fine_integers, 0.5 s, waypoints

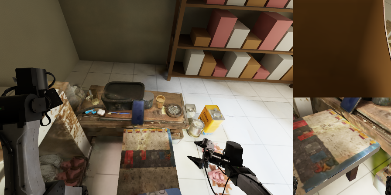R 257 -198 411, 46 81 -36, 87 -50 -1, 93. L 271 467 712, 55 55 -63, 70 -72 -2, 65. Camera -65 56 1132, 69 2 -72, 7 -100 4
25735,-19794,41140,-19146,-10982,-12979,9260,27052,46720,71159,-23789,-9500,-11295,6472

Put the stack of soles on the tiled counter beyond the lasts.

25732,-19793,41147,-19135,-10995,-13002,9400,27746,54724,68409,-22701,-12220,-9798,5990
